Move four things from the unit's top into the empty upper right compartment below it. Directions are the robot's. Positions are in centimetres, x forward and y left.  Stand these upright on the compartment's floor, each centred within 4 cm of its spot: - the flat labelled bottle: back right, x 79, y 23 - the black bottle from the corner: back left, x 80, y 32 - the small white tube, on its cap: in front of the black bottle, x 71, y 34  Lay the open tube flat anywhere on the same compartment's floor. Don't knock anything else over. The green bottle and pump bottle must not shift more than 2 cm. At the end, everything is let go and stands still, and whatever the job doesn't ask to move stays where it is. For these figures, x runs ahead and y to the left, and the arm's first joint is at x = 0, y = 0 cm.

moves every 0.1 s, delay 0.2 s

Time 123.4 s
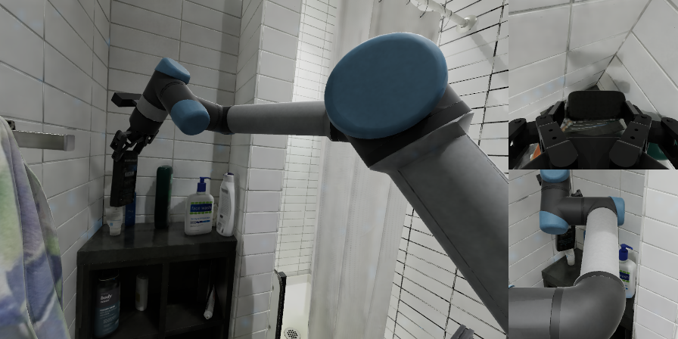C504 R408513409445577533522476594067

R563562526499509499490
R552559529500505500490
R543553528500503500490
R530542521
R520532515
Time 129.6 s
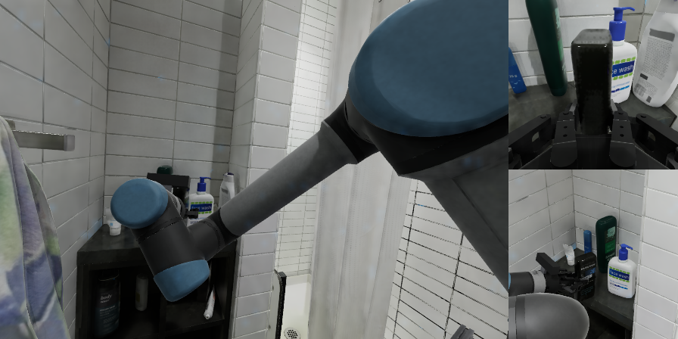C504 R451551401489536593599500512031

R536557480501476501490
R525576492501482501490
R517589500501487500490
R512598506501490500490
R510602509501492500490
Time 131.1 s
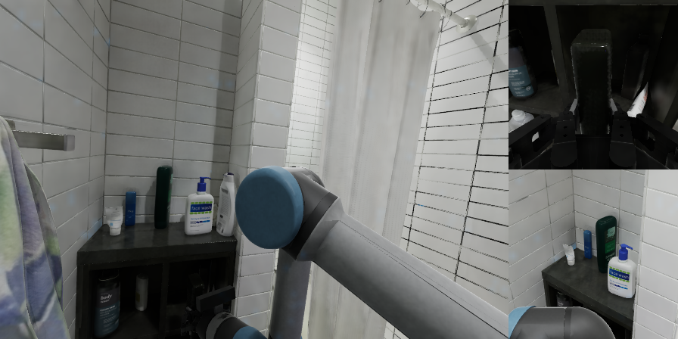C504 R469619396445535576581500559031

R499507507
R499503505
R500501504
R500500503
R500500503
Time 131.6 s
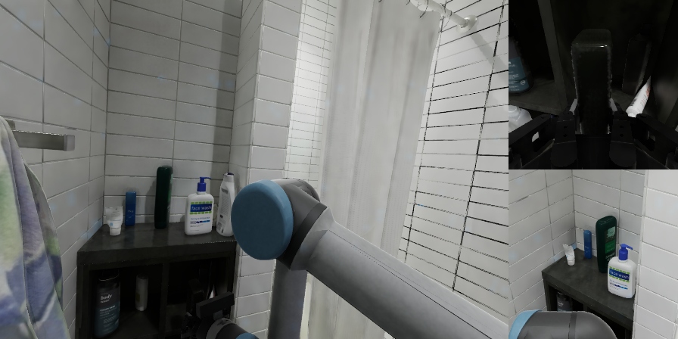C504 R469624398445535576581500559031

hold
hold
hold
hold
hold
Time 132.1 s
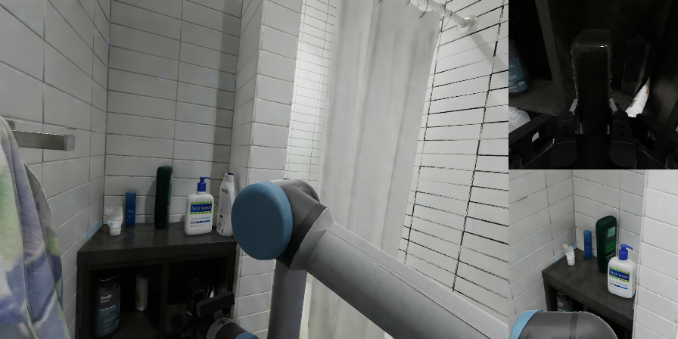C504 R469624399445535576581500559031

hold
R491501515
R481501530
R469503552
R460504568
R455505577
R453506581
R456506577
R459506573
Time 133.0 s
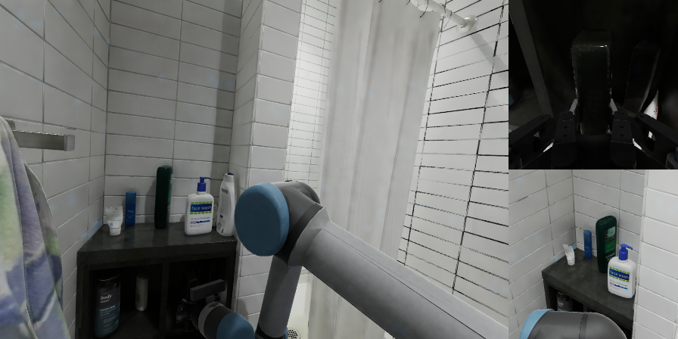C504 R459625415445534576581500559031

R467507559
R473507547
R482506531
R489505518
R494504510
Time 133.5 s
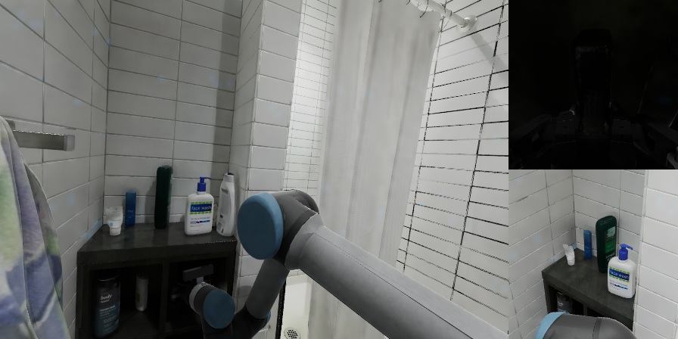C504 R448627435445534576581500559031

R497503505
R499502502500500500514
R499502501500500500511
R500502500500500500511
R500501500500500500511
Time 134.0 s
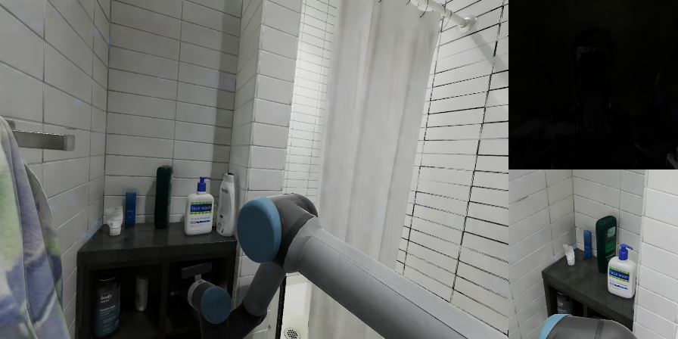C504 R446628438445534576581500559031

R500501500500500500508
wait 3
R511500485
R521499471
R537498450
R548496433
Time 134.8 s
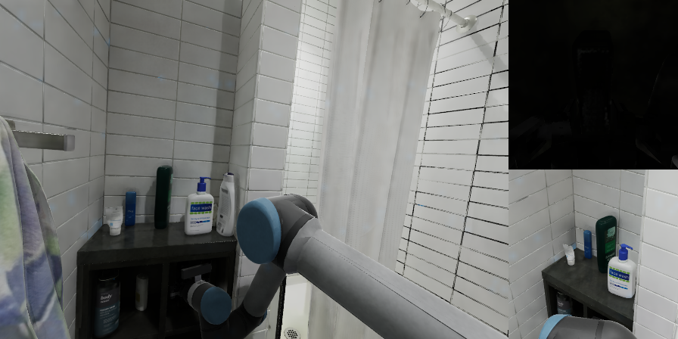C504 R446628438445534576581500559042

R555495422
R559494416
R551487420
R542480425500499500500
R517462438499498499506
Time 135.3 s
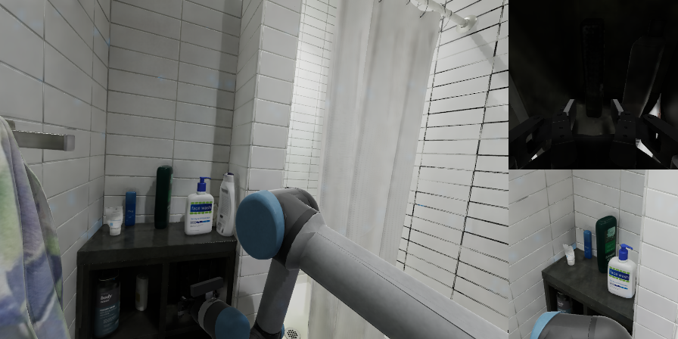C504 R460629418445535576581500559042

R496448449499498499506
R474432460498497498506
R458421467498497498506
R448414471498496498500
R442410474497496498500
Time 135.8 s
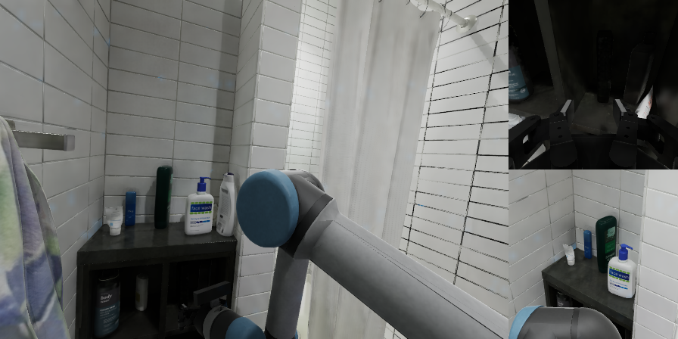C504 R466620402444536575580500560047

R439408475497496498500
R437407476497496498500
R432409483497496498500
R428412488498496498500
R421421502498496498500
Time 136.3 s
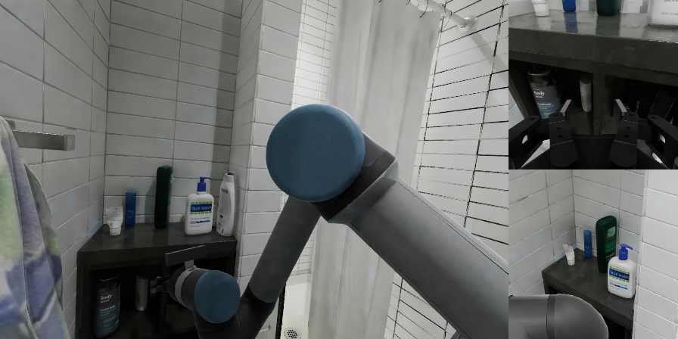C504 R447592394442540571577499563048

R416429513498496498500
R415444526498496499500
R416457535498497499500
R426471538498497499500
R436482538
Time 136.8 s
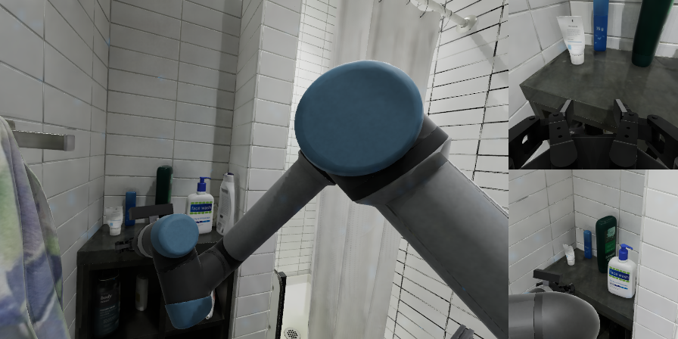C504 R424571396440543568575499566048

R451490532
R464494525
R477497517
R487498510
R493499505
